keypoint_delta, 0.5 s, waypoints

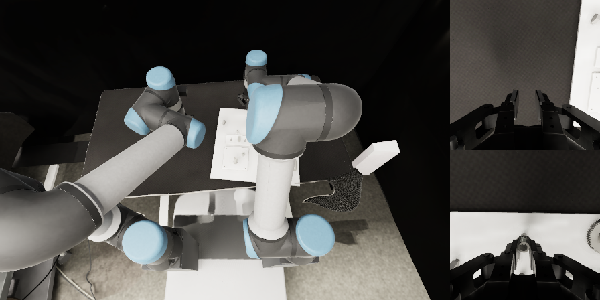R 104 878 695, 0 100 0, 100 0 -10, 14. L -194 768 518, 0 100 9, 100 0 -5, 23. Camera 949, -2 88 47, 100 2 0

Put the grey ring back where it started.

R587519451515501499486501502 L500500500500500500500500500
